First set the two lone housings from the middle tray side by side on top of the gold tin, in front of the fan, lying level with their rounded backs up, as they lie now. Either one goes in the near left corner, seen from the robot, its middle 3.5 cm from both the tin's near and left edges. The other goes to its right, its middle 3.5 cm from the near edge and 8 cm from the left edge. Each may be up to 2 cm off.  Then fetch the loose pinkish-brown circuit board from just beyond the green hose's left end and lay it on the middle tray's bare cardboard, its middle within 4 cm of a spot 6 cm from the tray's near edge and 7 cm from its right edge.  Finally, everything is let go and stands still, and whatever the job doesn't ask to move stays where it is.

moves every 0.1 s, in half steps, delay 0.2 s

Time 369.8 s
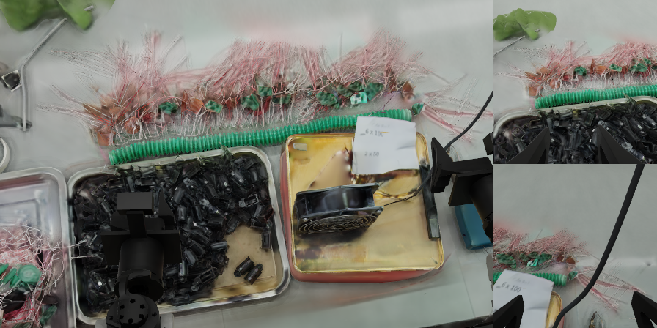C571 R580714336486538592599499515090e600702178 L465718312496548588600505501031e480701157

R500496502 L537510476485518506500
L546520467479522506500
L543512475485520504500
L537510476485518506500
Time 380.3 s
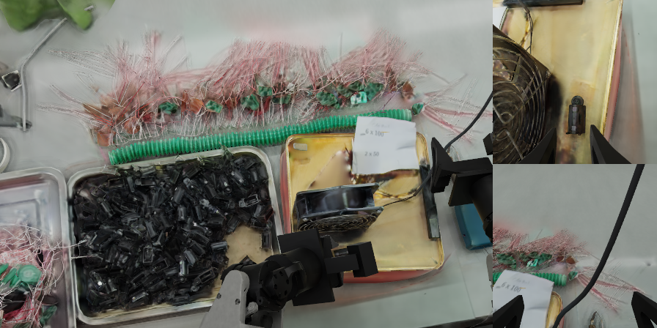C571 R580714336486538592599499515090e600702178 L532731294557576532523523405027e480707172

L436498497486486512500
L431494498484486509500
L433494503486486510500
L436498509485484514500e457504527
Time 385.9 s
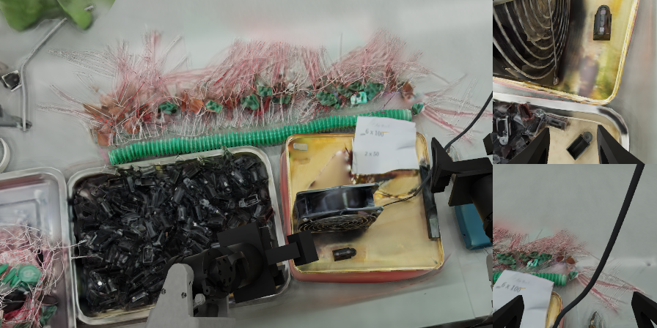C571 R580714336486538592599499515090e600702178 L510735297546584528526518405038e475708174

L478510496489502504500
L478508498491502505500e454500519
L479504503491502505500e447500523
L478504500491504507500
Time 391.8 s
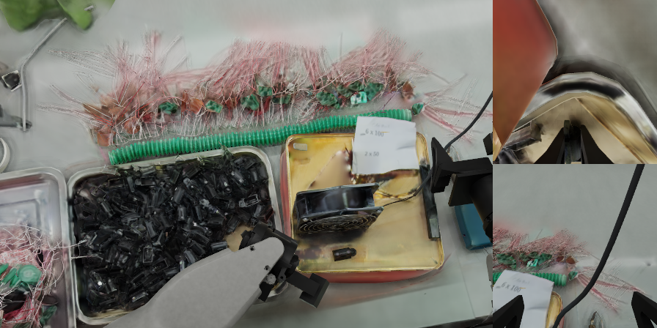C571 R580714336486538592599499515090e600702178 L505753294495599510452506412012e425694218

L500484502e487488518
L499492504e489490516
L497496506
L499494508
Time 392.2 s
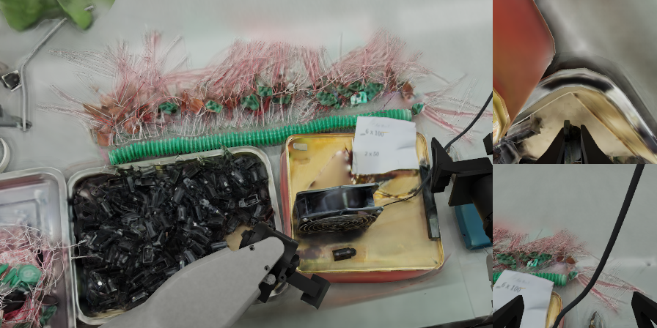C571 R580714336486538592599499515090e600702178 L505751293495599509452505413012e424693219

L501498504
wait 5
L496502489
L491504480
L486506477
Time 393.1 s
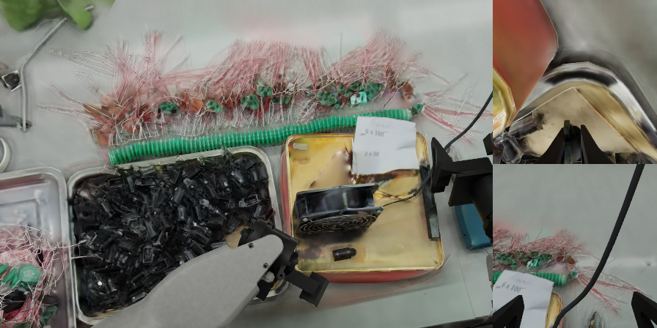C571 R580714336486538592599499515090e600702178 L505750294495599510452507412012e423692220

L487508482
L492510488e485488506
L499512496e490490512
L496512499
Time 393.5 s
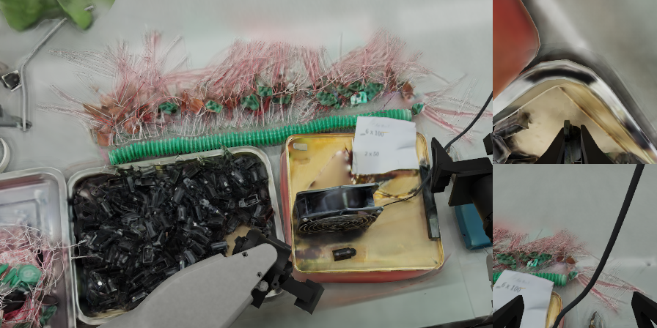C571 R580714336486538592599499515090e600702178 L503752290495599510452507412012e421691218

L494504511500498500516
L495502503498498502516
L500500500500500500510
hold
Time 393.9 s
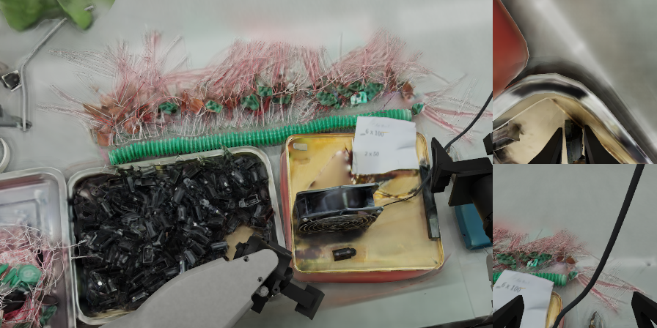C571 R580714336486538592599499515090e600702178 L503753290496599510452507412026e420691218

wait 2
L499500506
L498500510
L501500508
L499500506e498496512
Le496496510
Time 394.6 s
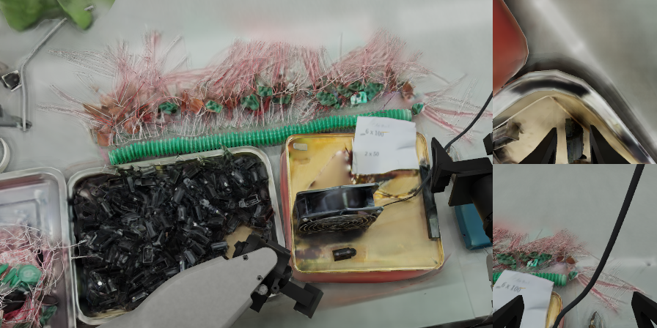C571 R580714336486538592599499515090e600702178 L502754291495599510453506412026e420690219

hold
hold
hold
L500500502
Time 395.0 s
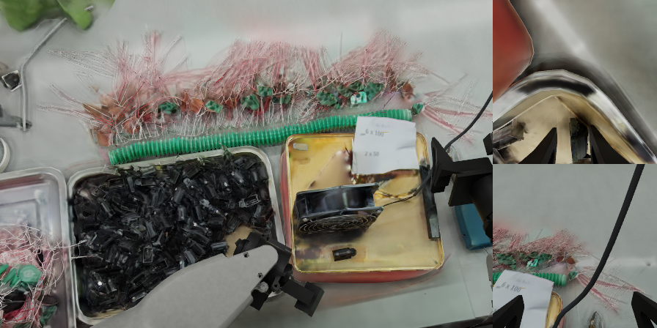C571 R580714336486538592599499515090e600702178 L503753291495599510452506412026e419690221

L501500504
L503494507
L507490509
L509486510e498492526
L510486510e497492528
L506486513
L504488515
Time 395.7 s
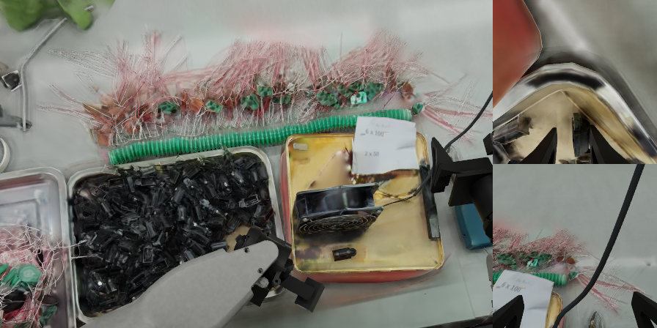C571 R580714336486538592599499515090e600702178 L504752292495599509452506412026e419689222

L504480503
L506468499
L504468499490502488500e481482515
L502472500484502477500e474478510
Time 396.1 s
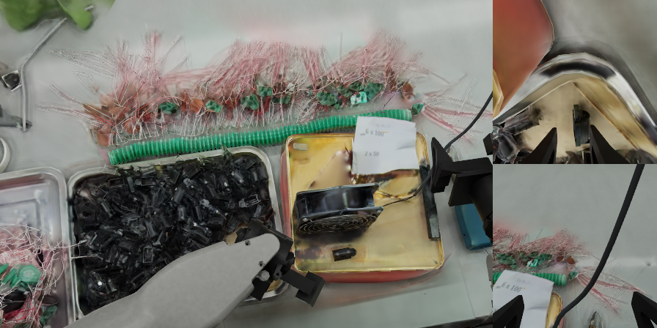C571 R580714336486538592599499515090e600702178 L504749294495599509453506412026e418688225

L486476508482502475500
L483480505482500475500
L491486494478502474500
L495488491478502474500
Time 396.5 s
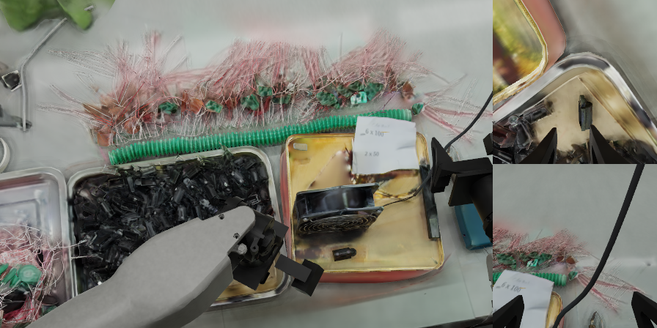C571 R580714336486538592599499515090e600702178 L504742295514599497453504412026e415685226

L498504489483502481500
L497514493488500486500e492494497
L499520494490502488500e494494499
L497518493490502490500
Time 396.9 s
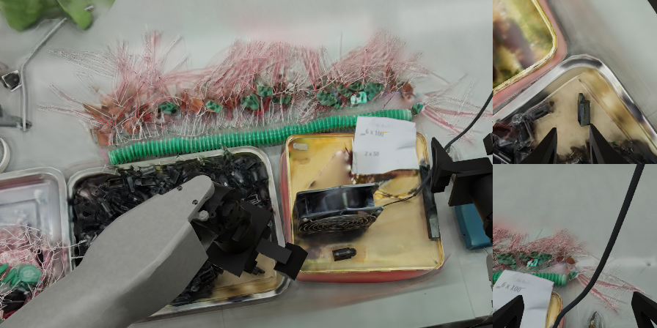C571 R580714336486538592599499515090e600702178 L504742294530594484453500412026e413684224

L496516501493500491500
L500506500497500493500
hold
L503502494
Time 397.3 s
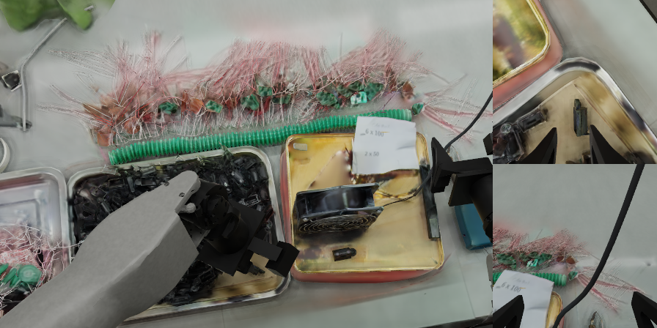C571 R580714336486538592599499515090e600702178 L503744295535592481453500412026e413683224

L503502494
L503502494
L503502496
hold
hold
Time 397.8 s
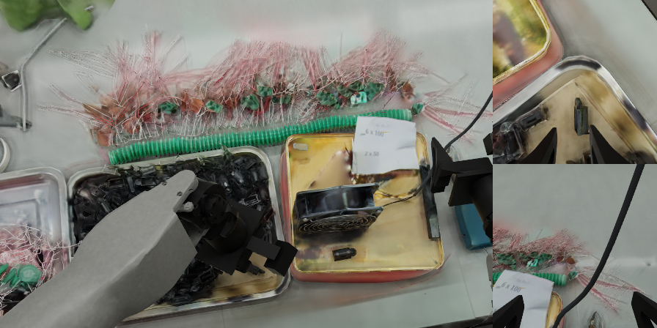C571 R580714336486538592599499515090e600702178 L503744294535592481453499412026e413684224

hold
L505504495487498506473
L508508489476496512473
L514508492478498508486
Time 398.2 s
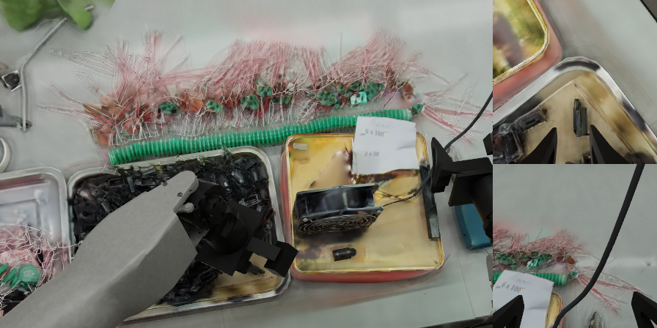C571 R580714336486538592599499515090e600702178 L503745293533592478453496412013e414684225

L515502507494498501500
L503506509e493488519
L495510503e487484518
L489506506
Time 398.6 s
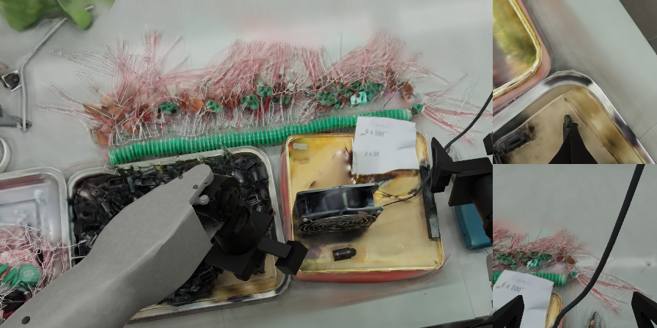C571 R580714336486538592599499515090e600702178 L506747291531590470454487412000e416685228

L490502512
L495502507
L497504504
L497504504e492490513
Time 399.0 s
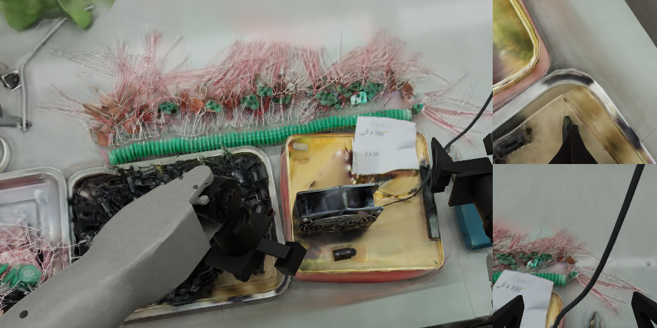C571 R580714336486538592599499515090e600702178 L505748291531590469454486412000e415684230

L498504502e491488515
L495498505
L492498511
L493500505
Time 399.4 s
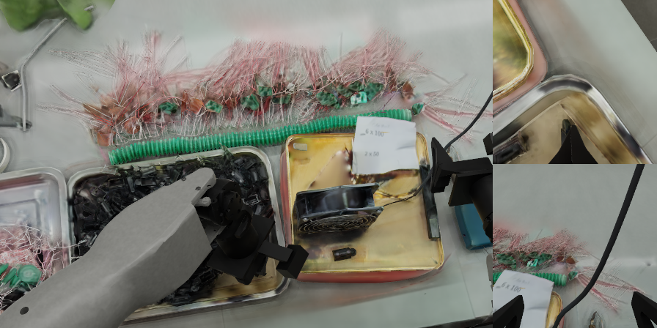C571 R580714336486538592599499515090e600702178 L506749290531590469454486413000e414683231

L495500505
L495500503
L497500504
hold
hold
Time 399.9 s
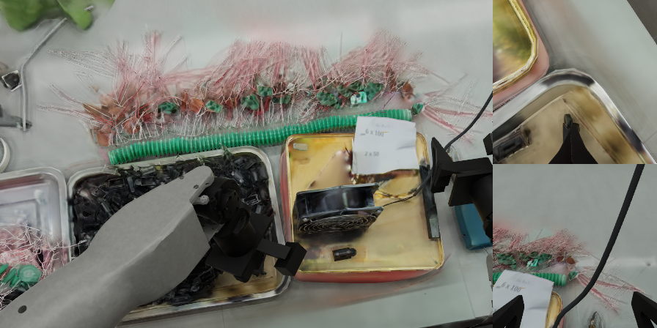C571 R580714336486538592599499515090e600702178 L505749291531590469454485412000e414683231

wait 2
L500504500
L500508500
L500510500
L502510502
L503508505
L503508507e500494514
L505506507e499494516
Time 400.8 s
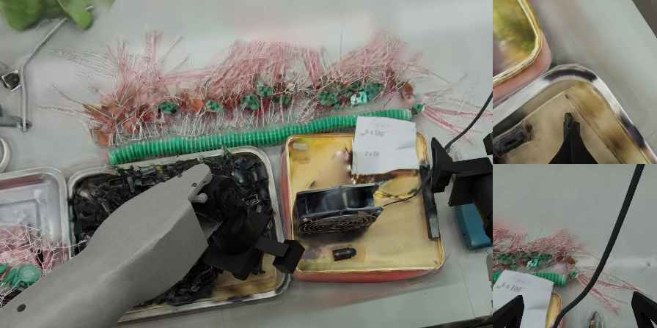C571 R580714336486538592599499515090e600702178 L504749292531590469455485412000e414682232

L505508505
L505506507
L506506503
L508506503
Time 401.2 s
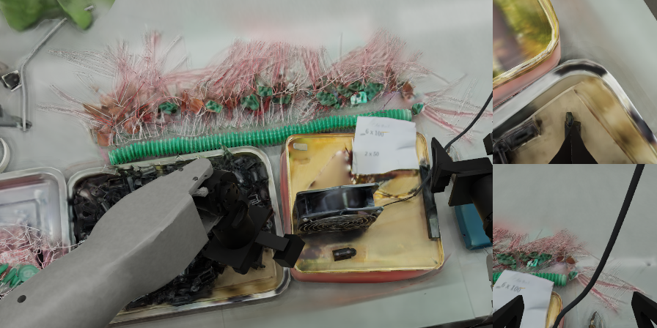C571 R580714336486538592599499515090e600702178 L505749294530590470455486412000e414681234

L508506503
L508506503
L508506503
L508506503
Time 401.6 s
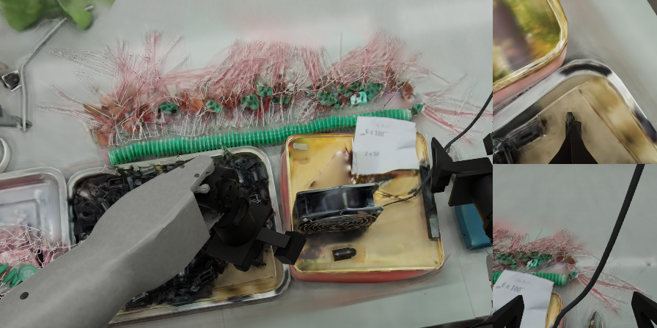C571 R580714336486538592599499515090e600702178 L505750295531590470455486412000e414682235

L508506503
L509506506e504496515
L508508501e502496513
L504506499
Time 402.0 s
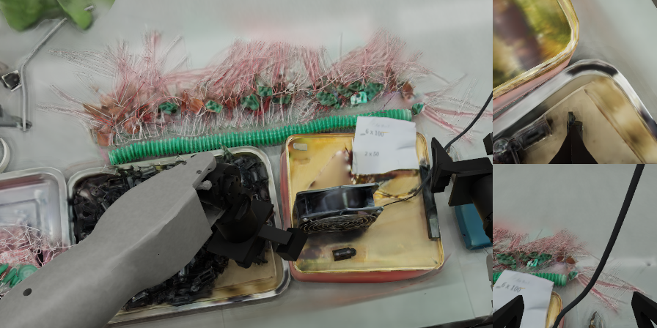C571 R580714336486538592599499515090e600702178 L506750296531590470455486412000e415682236

L503504496
L503506494
L500500500
hold
hold
L503502496
L503502496
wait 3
L497502495
L495502491
L494502487
L493502483
L491504482
